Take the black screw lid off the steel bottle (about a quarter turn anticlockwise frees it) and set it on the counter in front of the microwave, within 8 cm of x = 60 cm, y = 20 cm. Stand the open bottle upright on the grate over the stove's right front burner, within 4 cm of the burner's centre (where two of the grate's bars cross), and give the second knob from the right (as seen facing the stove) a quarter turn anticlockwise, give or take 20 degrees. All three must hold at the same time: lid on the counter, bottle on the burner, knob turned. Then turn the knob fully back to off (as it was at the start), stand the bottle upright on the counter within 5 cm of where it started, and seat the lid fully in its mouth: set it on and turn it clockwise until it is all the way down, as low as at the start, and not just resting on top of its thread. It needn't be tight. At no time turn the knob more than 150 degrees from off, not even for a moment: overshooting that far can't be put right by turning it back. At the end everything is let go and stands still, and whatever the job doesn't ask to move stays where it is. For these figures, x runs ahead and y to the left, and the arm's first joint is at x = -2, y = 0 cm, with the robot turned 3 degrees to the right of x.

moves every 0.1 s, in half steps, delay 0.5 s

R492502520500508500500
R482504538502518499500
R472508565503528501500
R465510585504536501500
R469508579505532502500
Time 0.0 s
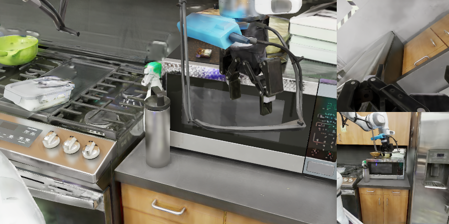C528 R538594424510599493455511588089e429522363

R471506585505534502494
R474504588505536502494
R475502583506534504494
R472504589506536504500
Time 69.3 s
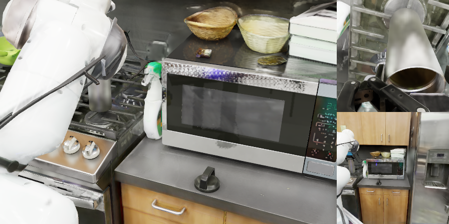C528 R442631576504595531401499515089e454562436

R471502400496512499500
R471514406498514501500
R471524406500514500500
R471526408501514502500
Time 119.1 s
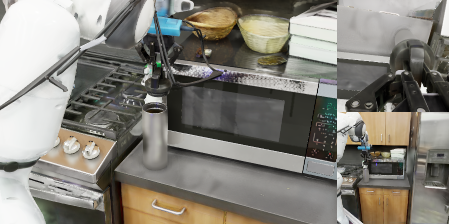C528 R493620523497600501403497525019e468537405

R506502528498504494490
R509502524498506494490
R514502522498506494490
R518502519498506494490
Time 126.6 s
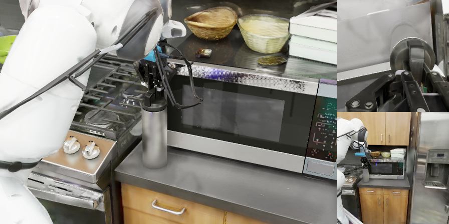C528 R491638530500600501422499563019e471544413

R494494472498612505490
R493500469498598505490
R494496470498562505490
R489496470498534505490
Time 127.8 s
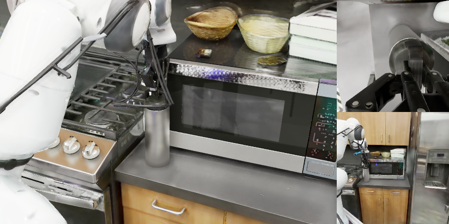C528 R492638530502600502542497591019e466543416

R501498496
R501498496
R501498496
R501498496
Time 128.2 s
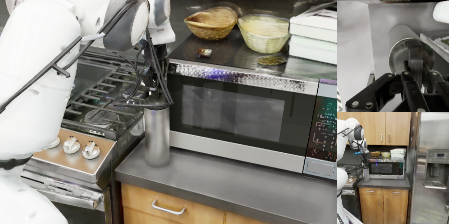C528 R492638530503600502542497591019e465544416

R501498496
R501498496
R501498496501500502514
R501498496501500502509
R501498496501500502509
R501496496
R501494497
R501494497
R501494497
R501492497
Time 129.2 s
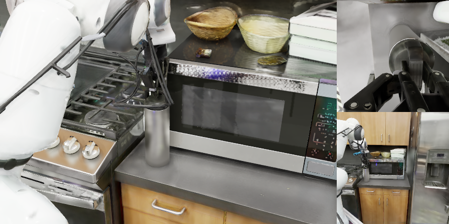C528 R491639530503600502542497591027e465544416

R501494497
R501494497
R501492497
R501492497
R501480497
R501468497
R501442496501500502506
R500418494501500502506
R496386482499500504532
R489362470500500506526
R479352454498498507540
R473352444499496509540
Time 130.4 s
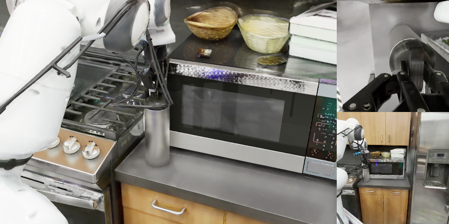C528 R491639530503600502542497591028e465544416

R475388449498496507530
R481426460498496507517
R487458469498496507500
R487476475498496507500
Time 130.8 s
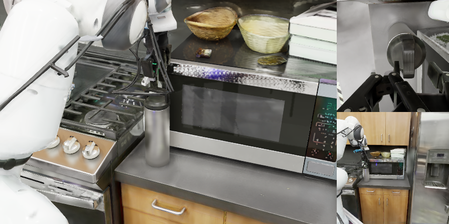C528 R492628531503600502543497590053e464542415

R489478476501496508500
R488478479501496508500
R492478477499496504500
R495480480
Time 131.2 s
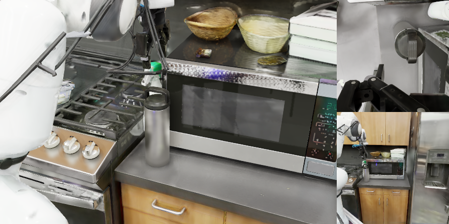C528 R491615527502600501544498590089e461538411

R493486486
R494494489
R495502493
R501506496
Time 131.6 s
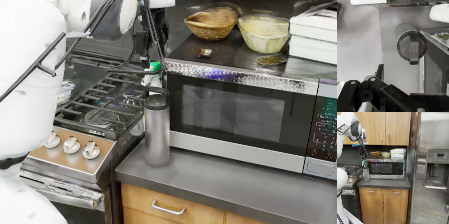C528 R490614526500600501543499590089e461538411

R503504501
R503502503
R504500505
R502500506
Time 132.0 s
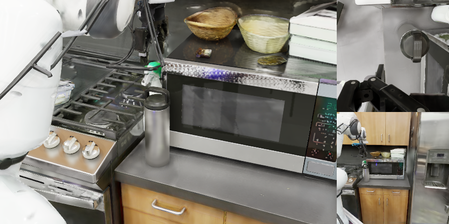C528 R489611524499600501542500591089e460537409

R502500506
R502500506
R501500504
hold
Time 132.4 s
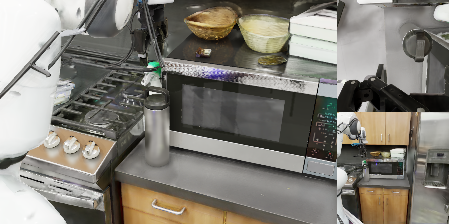C528 R489612523499600500542500591089e460536408

hold
hold
hold
hold
hold
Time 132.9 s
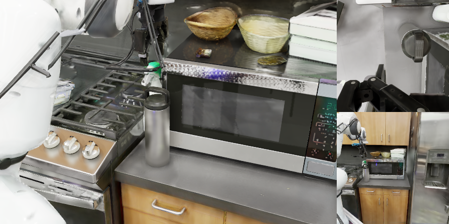C528 R489612524499600501542500591089e460536408

hold
hold
hold
hold
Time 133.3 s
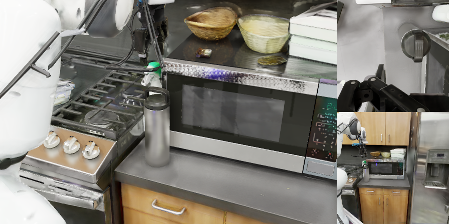C528 R489612524499600501542499591089e460536408

hold
hold
hold
hold
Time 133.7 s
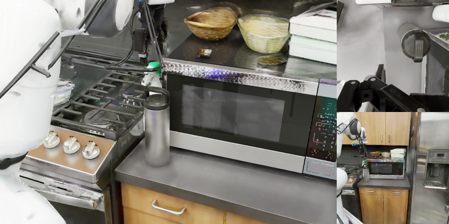C528 R489612524499600501542499591089e460536408

done
